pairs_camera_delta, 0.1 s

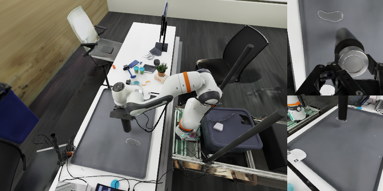R -137 149 1047, -1 59 81, -99 -13 9, 57. Camera 1258, 1 -60 -80

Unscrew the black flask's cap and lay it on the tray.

position x=-26 y=+31 z=-23 rotation rx=-0.5 ry=+1.2 rz=+1.7 grip=-40
